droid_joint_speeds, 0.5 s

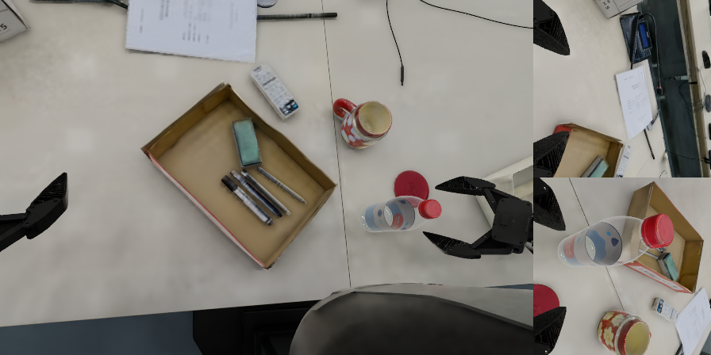R joints 52 -25 -23 -140 6 17 66, 203 -208 113, 29 66 -70, 91 -40 -1, 92. L joints 32 8 61 -139 2 45 -76, 271 454 226, 77 -29 -56, -36 -93 -1, 92. Camera 152 202 706, 19 -15 -97, -3 -99 15

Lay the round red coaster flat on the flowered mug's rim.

[-0.49, -0.09, 0.33, 0.54, 0.32, 0.19, -0.13, 0.00, 0.00, 0.00, 0.00, 0.00, 0.00, 0.00, 0.00, 0.00]
